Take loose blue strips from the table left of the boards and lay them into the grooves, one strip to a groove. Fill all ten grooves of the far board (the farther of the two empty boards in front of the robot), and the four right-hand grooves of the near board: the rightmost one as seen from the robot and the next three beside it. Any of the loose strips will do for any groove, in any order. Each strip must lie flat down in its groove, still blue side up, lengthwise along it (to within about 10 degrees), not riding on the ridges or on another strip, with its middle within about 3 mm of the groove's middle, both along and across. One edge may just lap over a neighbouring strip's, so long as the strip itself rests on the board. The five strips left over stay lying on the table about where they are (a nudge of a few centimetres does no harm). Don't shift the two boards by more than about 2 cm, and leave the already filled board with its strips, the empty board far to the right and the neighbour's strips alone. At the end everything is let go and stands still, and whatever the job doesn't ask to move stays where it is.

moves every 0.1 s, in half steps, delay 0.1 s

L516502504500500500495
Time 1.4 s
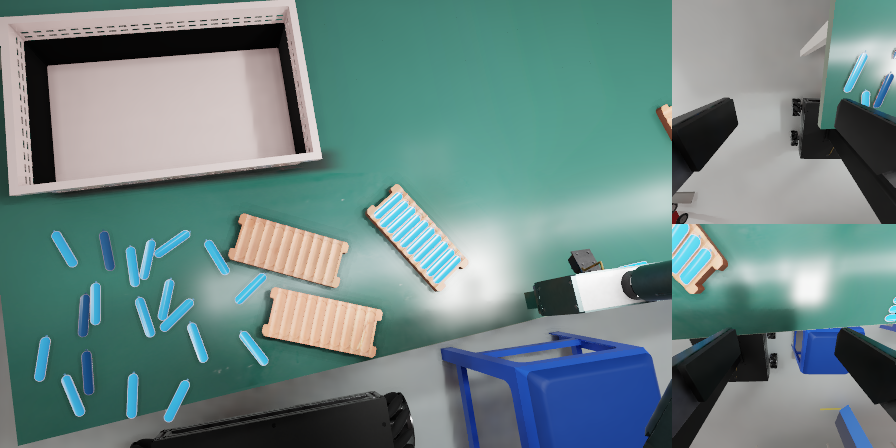C575 R606671262503600498599498514080e623654202 L395673233499600498599501513080e399655170

L532506505500500500495
L561506511504498501494
L585508516508496501494
L606512519512494502494
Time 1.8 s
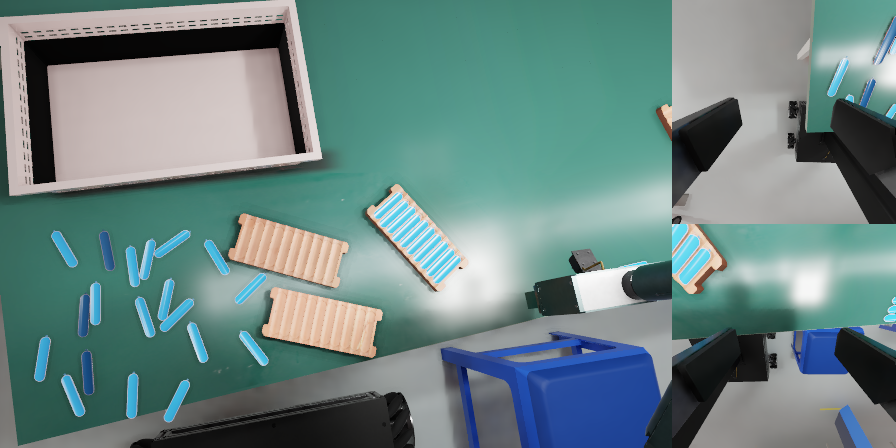C575 R606671262503600498599497514080e623654202 L404673235498600501599501516072e405656170

L622514521516490504494
L630514521520490505494
L630516521521490505494
L631520519520490505494
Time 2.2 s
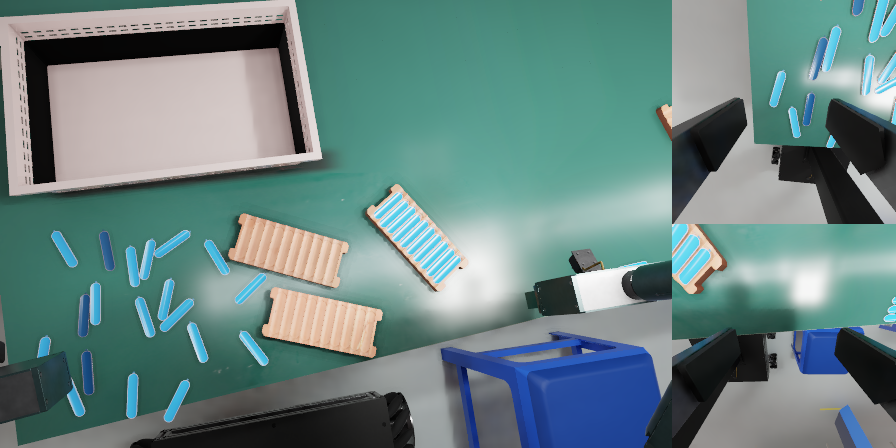C575 R606671262503600498599497514080e623654202 L430675241494598516597502525064e418659168

L629522518520490505494e531504492
L628524520520490505494e520498503
L622526519517490506494
L607528515514492504494
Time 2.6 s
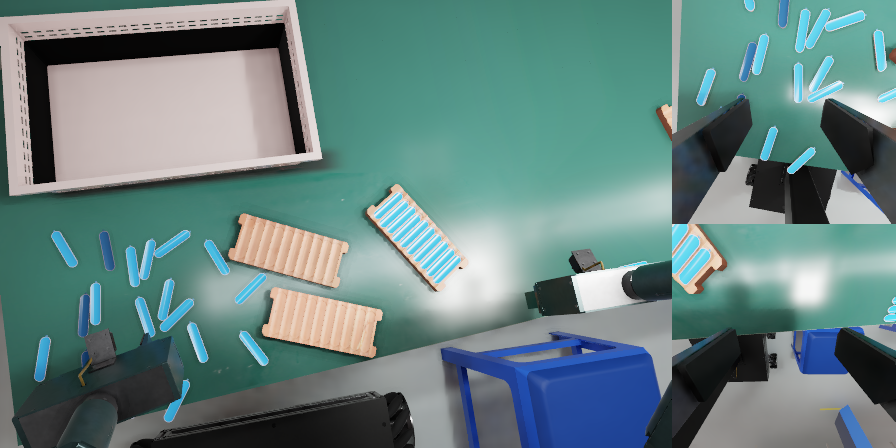C575 R606671262503600498599497514080e623654202 L458678247488594532594500535055e427659167

L593532513510496503494e524490516
L559532508504498503494e503490521
L532528505502500502494
L514526500502500502494
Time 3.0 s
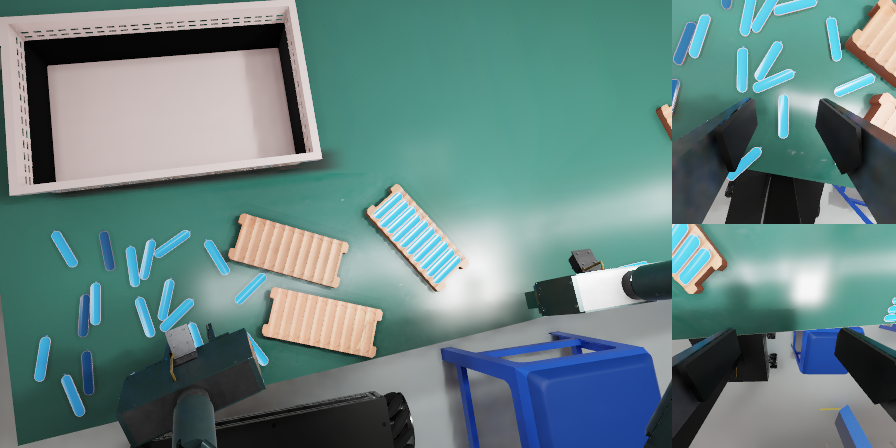C575 R606671262503600498599497514080e623654202 L476684249486591538592499538046e433658168

L502522498502500502494
L498514498502500502494e485500504
L499510496498500502494e487498506
L496506499498500502494
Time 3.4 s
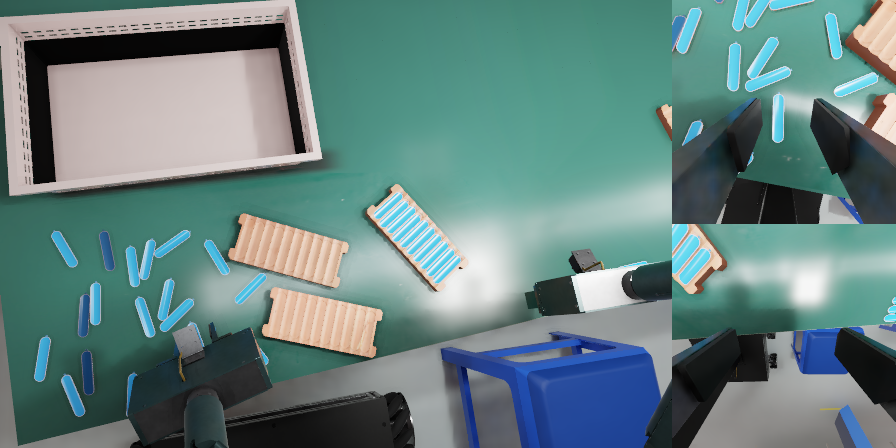C575 R606671262503600498599497514080e623654202 L477687250484590540592499538037e432658168

L498504500500500500494
L498504498500500500494
L498506498498500502494
L500504498498500500494
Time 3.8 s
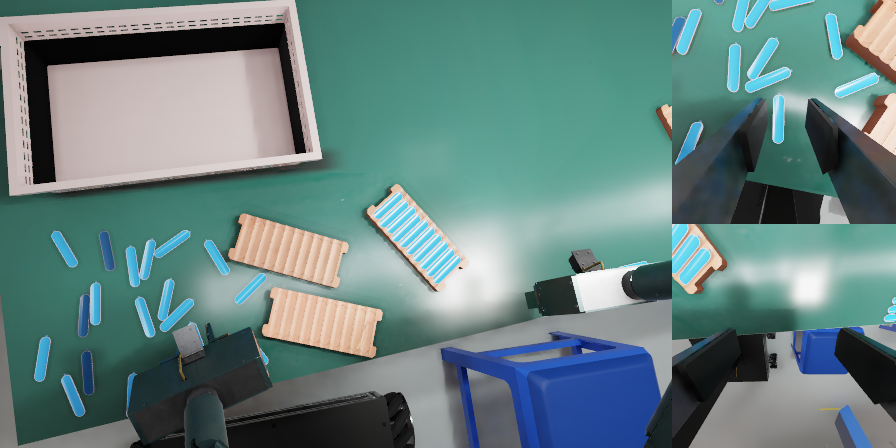C575 R606671262503600498599497514080e623654202 L477687250484590540592499538028e432658169

hold
hold
hold
L494514501
L490526503
